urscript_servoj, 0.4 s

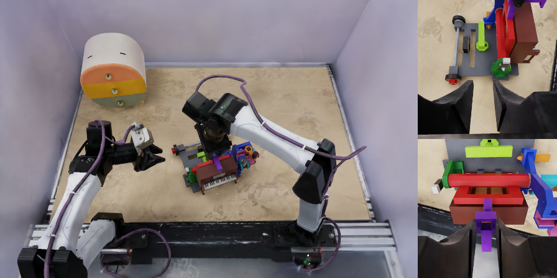R joints 54 106 106 -77 8 34, 218 -9 193, 22 10 -97, 34 -94 -2, 24. L joints -3 52 37 -28 60 38, 216 157 190, 32 -88 -35, -94 -35 1, 26. Camera -162 13 966, 49 -1 -87, -1 -100 0
servoj([0.9482, 1.8586, 1.8577, -1.3436, 0.1344, 0.5880]) # right
rq_move(188) # right
servoj([-0.0524, 0.9040, 0.6517, -0.4920, 1.0388, 0.6669]) # left
rq_move(180) # left

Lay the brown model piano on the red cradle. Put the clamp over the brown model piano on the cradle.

servoj([0.9516, 1.8535, 1.8227, -1.3190, 0.1429, 0.5904]) # right
rq_move(255) # right
rq_move(177) # left
